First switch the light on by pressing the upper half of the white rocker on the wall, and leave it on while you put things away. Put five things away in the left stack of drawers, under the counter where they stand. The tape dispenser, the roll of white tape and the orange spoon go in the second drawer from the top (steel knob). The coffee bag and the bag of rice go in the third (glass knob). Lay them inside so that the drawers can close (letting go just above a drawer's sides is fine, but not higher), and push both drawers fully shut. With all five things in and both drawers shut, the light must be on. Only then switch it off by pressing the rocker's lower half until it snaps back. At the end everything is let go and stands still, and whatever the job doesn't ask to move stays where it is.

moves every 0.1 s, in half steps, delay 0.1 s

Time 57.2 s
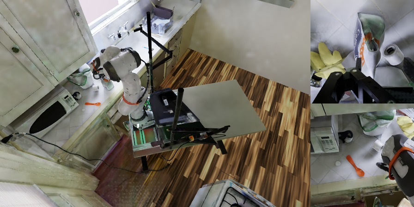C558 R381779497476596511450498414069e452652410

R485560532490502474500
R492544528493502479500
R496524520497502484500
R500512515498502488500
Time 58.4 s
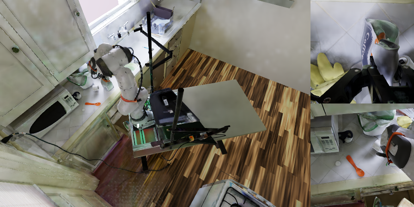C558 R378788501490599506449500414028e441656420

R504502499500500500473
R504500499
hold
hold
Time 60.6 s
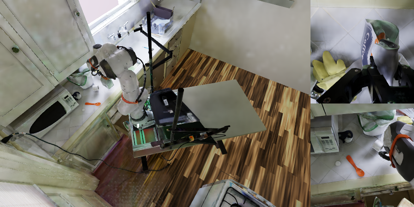C558 R381777499490599506449500414028e449653413

R499502503
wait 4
R504498474497492497490
R511494442494484494490
R518488415489476491490
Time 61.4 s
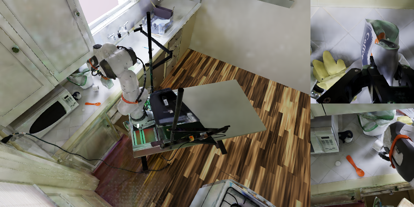C558 R381777498491599506450501413028e449653412

R518484423489478493490
R522478416489476493490
R527476410489472493490
R529478399487468491490
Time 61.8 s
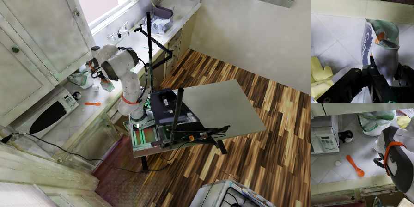C558 R383777487495600500460498409028e453652408

R525480419490474495490
R526480416490474495490
R529482411489472493490
R532484400486468490490
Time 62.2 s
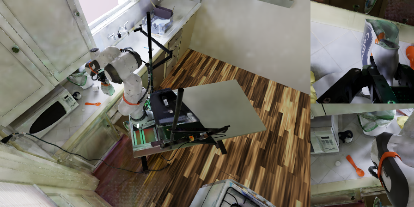C558 R386775475499600495471495405028e458651403

R524484421489474493490
R526486421489472493490
R528490416489470491490
R532494408486466490490
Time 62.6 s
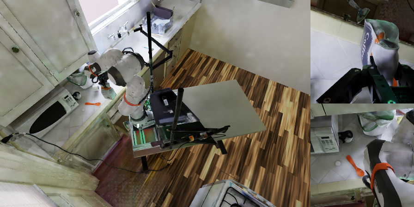C558 R389775463504599490482491402028e462651399

R532502402486464488490
R532510402485464486490
R532514406487466485490
R530526413487466485490
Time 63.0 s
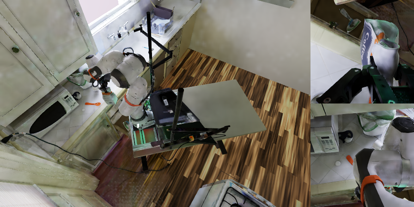C558 R393777450513598485497485401028e465651396

R526536416487464485490
R524542421489464485490
R519554427489464485490
R513564433491466484490
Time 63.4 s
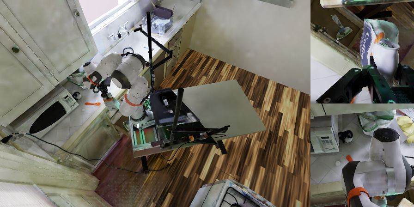C558 R396784437523596484512481403028e463651397

R506572439493466483490
R502556460494474487490
R501562462494474487490
R499566463496474487490
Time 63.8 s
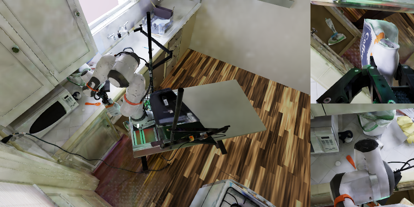C558 R397793429531594486523478405028e456651399

R499576456496470487490
R499562463496476489490
R500566460498476488490
R503570461500476487490
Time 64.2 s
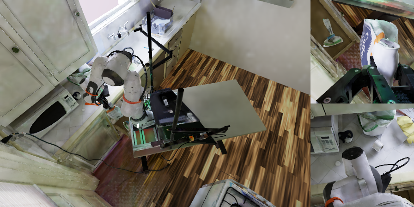C558 R398803424538592490534476409028e446653403

R503580455502474487490
R501564462501482489490
R504568459503482489490
R505572461503480491490
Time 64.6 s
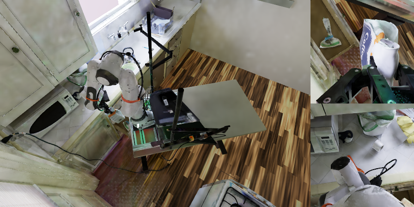C558 R399813418543590496543476413028e435655405

R505580456505476490490
R503564463503482491490
R505570463505482490490
R504574465510480491490
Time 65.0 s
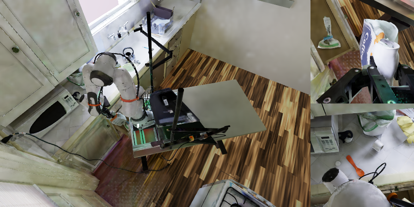C558 R401823413546589505552477418028e424660406

R507584462512476492490
R504570467508484493490
R510576478510484493490
R511582495514482491490
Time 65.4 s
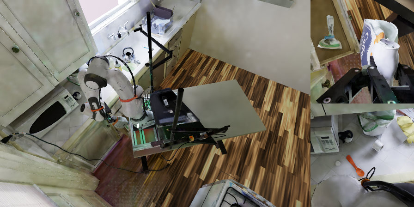C558 R403833407546587515561481423028e413667405

R515594502520478490490
R511576501516486491490e419572460
R519578507518486490490e421578449
R523580520522484491490
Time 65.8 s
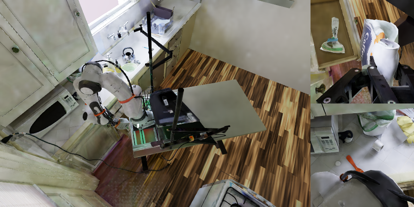C558 R406843407547584526568484428028e402676400

R530584530527482492490
R533590540529482491490
R534592548531482491490
R532594555531482492490
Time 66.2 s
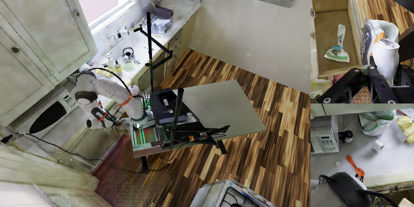C558 R411854411546578541575491434028e394687390

R520572544524488495490
R515572548522488495490
R511572555524488497490
R511576568526486496490
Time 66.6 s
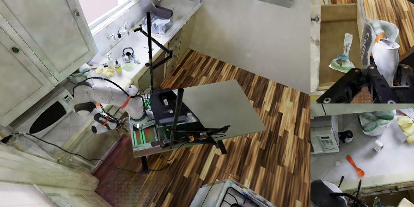C558 R414864417544572553579496439028e388701381

R509564556522488497490
R511568557520488498490
R511570562520488498490
R511576570523486499490
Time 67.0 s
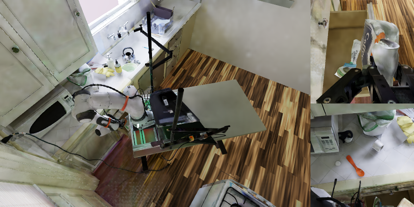C558 R415872424541567562583502444028e385714375

R510562560518490498490
R511566562518490498490
R512570565518490498490
R510574572518488498490
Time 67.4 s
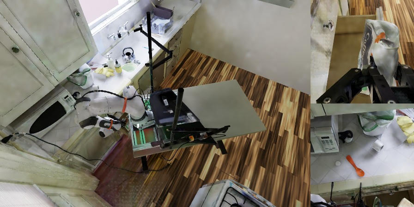C558 R416881432538561570586506448028e385727370

R510562560514490498490
R517566562511492496490
R520570563510494497490
R523576568509494495490
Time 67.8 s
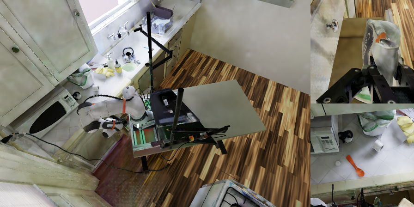C558 R417889440535557574588508453028e385740369

R522562556507496496490
R530566556505498494490
R535568558502502493490
R537566558500504492490e499574563
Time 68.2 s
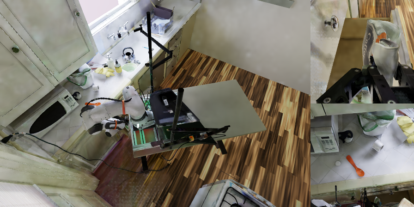C558 R419898448534555576589507455028e386750371

R544572562497506490490e496576583
R549574562495508489490
R547570559495508489490
R538556543495506489490
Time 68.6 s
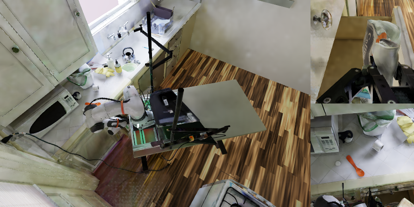C558 R424906456537555575588504453028e386759379

R535550533495506489490
R530542524495504489490e502534566
R532538522495504489490e500528569
R533534519495506489490
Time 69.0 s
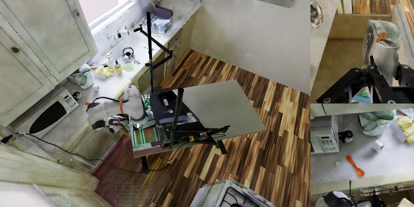C558 R426912460539556573588500452028e386764387

R533530517495506491490
R531526513497506490490
R530522509497504490490
R530522509499504490490e503516556
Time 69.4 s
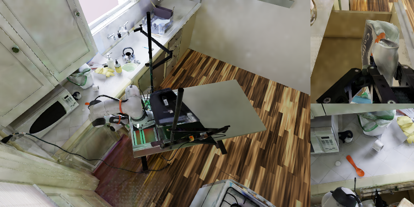C558 R428915463542557570587498450028e386766393

R532520509499504490490e504514560
R531518507500506492490
R528514504500506494530
R523508501500504494530
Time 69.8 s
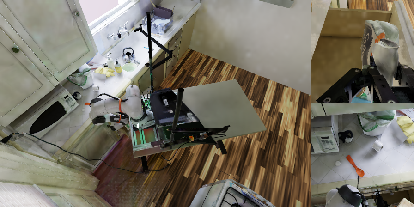C558 R429917464543558569586496450028e386767397

R522506497502502493530
R520506496502502493521
R519506494502502493513
R517508495500504494500
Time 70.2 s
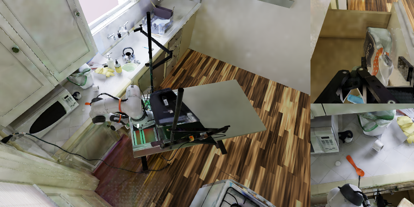C558 R430917464544556570586496450057e386767399

R514508498
R509506501
R505502503
hold
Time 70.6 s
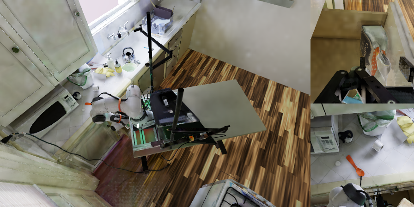C558 R432918464546556569585494448058e387768401

hold
hold
hold
hold
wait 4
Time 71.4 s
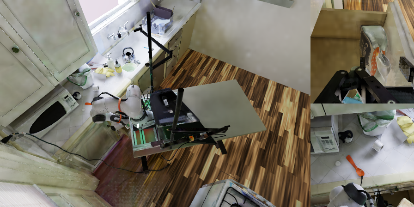C558 R432918464546556569585494448058e387768401

R483462474505496503500
R469428449509494503500
R466416423511494507495
R467414408509496510495
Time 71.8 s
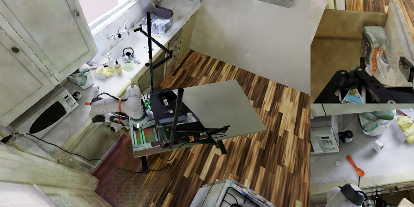C558 R429914460544555571587495450057e386765396

R475422407507498510500e477416438
R495444409504500511490e485436452
R510466411502504512490
R517484413500504513493
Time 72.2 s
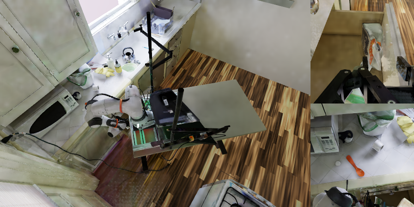C558 R426907444540555573588500452042e384757386

R513490440499502511500
R512494438499502511492
R510496432498504513491
R511498419496504514492
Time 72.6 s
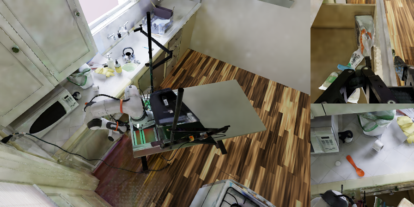C558 R428909433539557572587502451034e384756381

R508494439497504511500
R509494434495504512490
R512496429495506512490
R516498417493508513493
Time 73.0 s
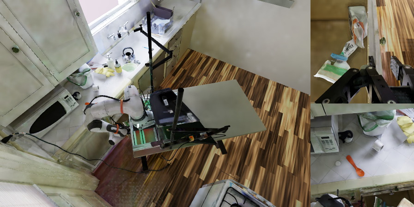C558 R430910422537561570587504450024e385755377

R511496436495506510500
R514508437493506513489
R514520437490506516489
R518532430488508516491
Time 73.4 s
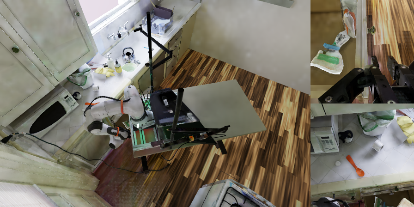C558 R432912411536565567586506449013e387756373

R511558448487504519492
R501582468488500521492
R494582487489498520494
R482582510488494523495
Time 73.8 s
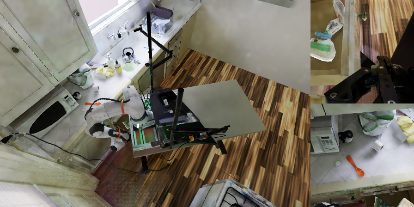C558 R434918404532570564584509447005e390759369

R471576522486490523495
R459556531486484523500
R454538533484480524500
R453520531486476523500
